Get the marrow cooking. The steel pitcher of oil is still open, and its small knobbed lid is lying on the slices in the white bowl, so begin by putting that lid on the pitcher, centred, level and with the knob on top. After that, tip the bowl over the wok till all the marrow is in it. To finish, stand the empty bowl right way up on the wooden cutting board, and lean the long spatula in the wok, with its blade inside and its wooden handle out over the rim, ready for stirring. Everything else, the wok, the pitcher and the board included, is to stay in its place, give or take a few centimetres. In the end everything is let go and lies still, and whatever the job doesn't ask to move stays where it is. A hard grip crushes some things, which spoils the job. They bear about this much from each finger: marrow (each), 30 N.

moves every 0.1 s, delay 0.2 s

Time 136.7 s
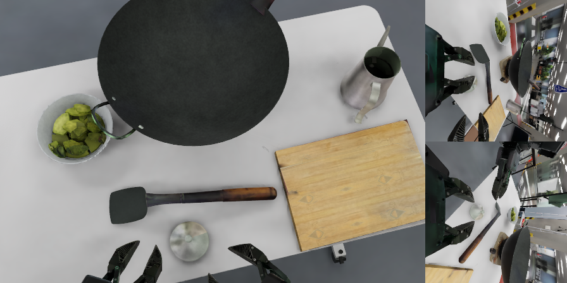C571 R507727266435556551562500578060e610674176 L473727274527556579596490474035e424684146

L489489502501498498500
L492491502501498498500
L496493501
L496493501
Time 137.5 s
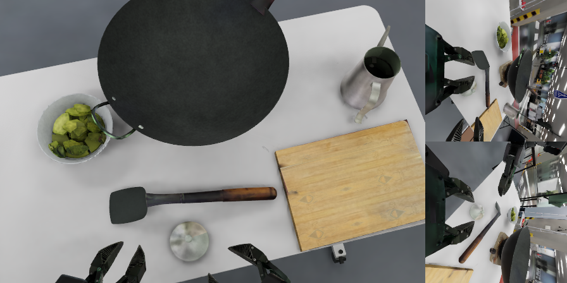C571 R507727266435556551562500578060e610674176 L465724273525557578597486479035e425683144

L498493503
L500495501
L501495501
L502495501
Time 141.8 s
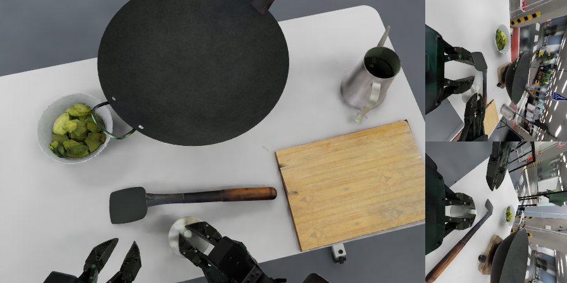C571 R492727280436556553564500577016e593690190 L462721276525556579597482482035e426685145

R531485514500506499490 L467501525498492495500
R530486515500506500490 L468502524497492495500
R529486518501507500490 L468503524497492495500
R529487517500507499490 L468501525498491495500
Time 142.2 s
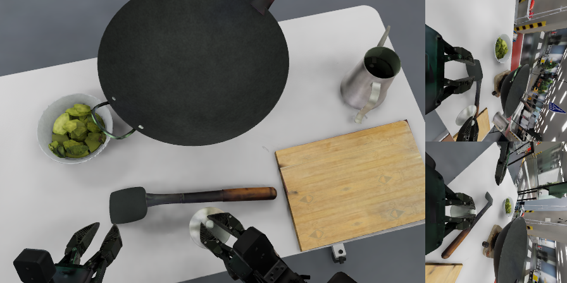C571 R503721285441557557570500572016e595689187 L452723284521557579596474493035e430690153

R527487519500507500490 L468502523497491495500
R527486522501507500490 L469502523497492495500e495505528
R527487523500507500490 L468502524498492495500e491502527
R526486524500507500490 L467503523498492496500
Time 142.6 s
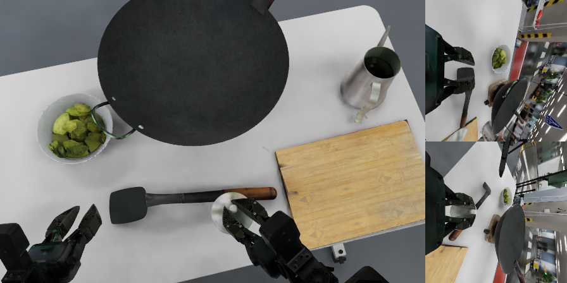C571 R514716292447557563576500564016e594689187 L441724294517559579594466505035e432694165

R525486525501507500490 L468503523497492495500
R524486525501506500490 L470502523497492494500
R524488525501506500490e500503517 L469501524497492495500e488497528
R525489526501506500490e501502519 L470502523497492495500e485494526
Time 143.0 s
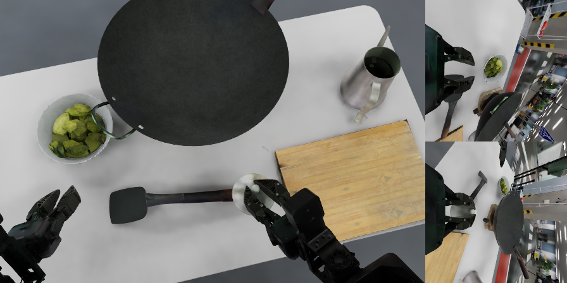C571 R525711301454558567582500557016e591691191 L429725303513561578590460516035e430695176

R527491526500506499490 L468503522497492495500
R526490527500507499490 L470503522497493494500
R524490527501507500490 L470502523497493494500
R523490527501506500490e502499522 L470502523497492495500
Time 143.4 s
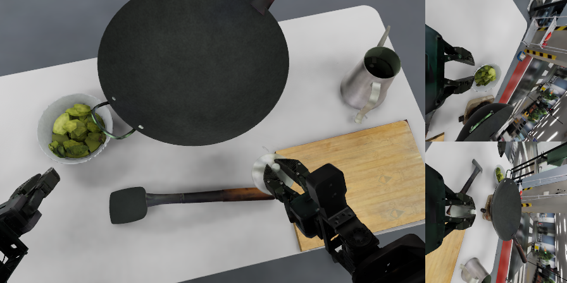C571 R535707311460558571587499550016e590692198 L417726312509564576584454528035e426693188

R524492527500506500490e504498524 L477501518498494496500e488491518
R526491529500506499490 L484501513499496497500e487492511
R525492528500506500490 L490503505
R524491528500506500490 L497502501
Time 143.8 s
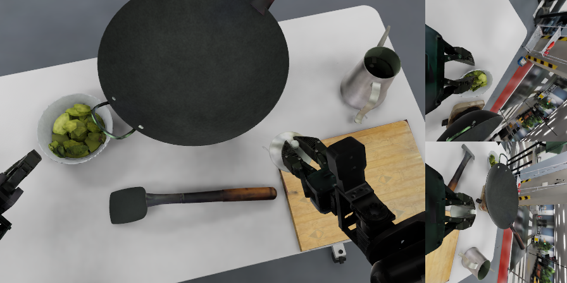C571 R544704322466557575591499542016e589693207 L407726321507565575578449537035e423690197

R524492527500507499490 L498501500
R523491529501507499490 L498501499
R524493529500507500490e507492522
R525494528500507500490e509491522
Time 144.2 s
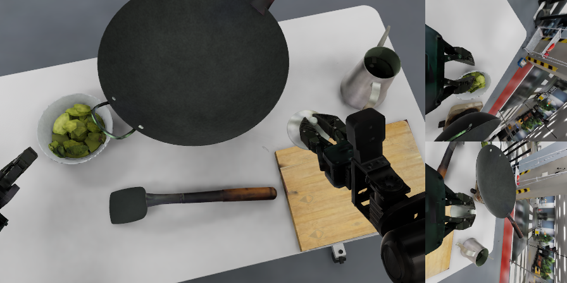C571 R553700333473557577594499534016e588692217 L406727321506566575577449538035e422689198

R526493529500507499490 Le493498496
R524494528500506499490 Le493498496
R524494529500507499490 L500503498
R524496529500507499490 L501502500
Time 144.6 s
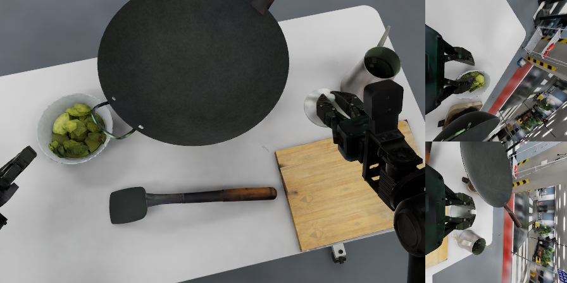C571 R562698344480557579597500525016e589689226 L405726322506566575577449538035e421689198

R522497529500507500490
R524498528500508499490
R523499528500509499490
R520500526500508499490e502490517
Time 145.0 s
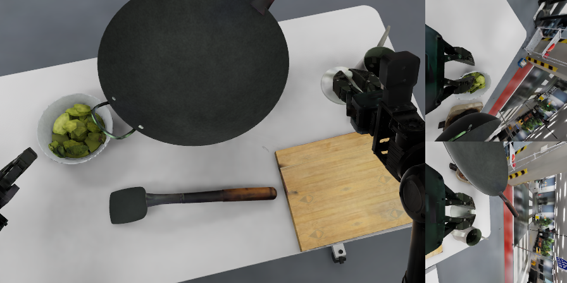C571 R571696355489557581599499514016e589686234 L405727321506566575577449538035e420689198

R512501517500505500490e505492510
R512504512499505500490 Le495498497
R513505512500506500490 Le494498496
R510504512500505500490 L500502498
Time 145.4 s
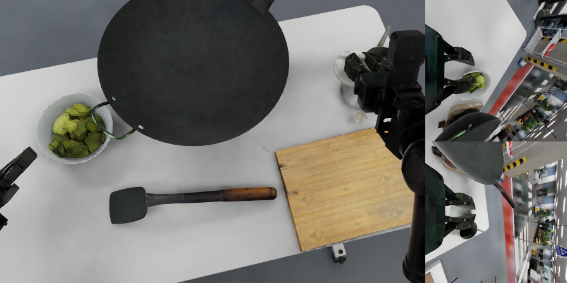C571 R579696364497557582600498504016e588683240 L405726322506566575577449538035e420688198

R507505509499504499490 L501502499
R506503508500503499490
R503503504e504498501
R504504503500502500490
